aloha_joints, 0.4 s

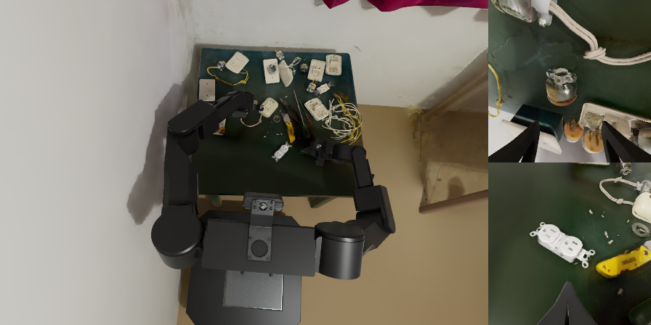R joints -22 38 20 -79 -18 71 13, 409 -195 72, 21 80 -57, 98 -16 14, 0. L joints 69 -10 -88 47 33 -39 -69, 595 118 70, 33 33 -88, -94 3 -34, 57. Camera -12 46 1195, 30 1 -96, 7 -100 1
[1.199, -0.172, -1.544, 0.816, 0.575, -0.683, -1.196, 0.57, -0.377, 0.659, 0.356, -1.378, -0.311, 1.231, 0.222, 0.00]

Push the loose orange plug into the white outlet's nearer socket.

[1.206, -0.128, -1.572, 0.724, 0.535, -0.705, -1.137, 0.56, -0.377, 0.659, 0.356, -1.378, -0.311, 1.231, 0.222, 0.00]
